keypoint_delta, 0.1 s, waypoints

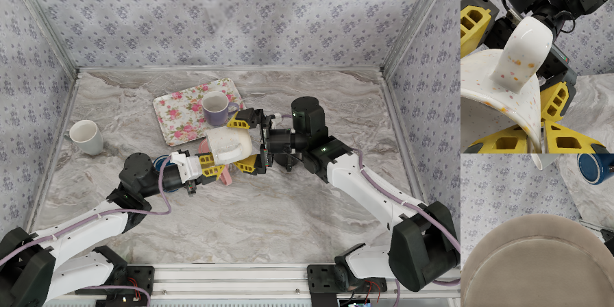R 8 692 425, -97 23 11, 15 85 -51, 93. L -27 707 376, 96 -2 29, 28 24 -93, 6. Camera 958, 0 87 50, 100 0 0

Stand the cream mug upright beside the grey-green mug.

R510510491498496499502504497 L486510519488537528489542516
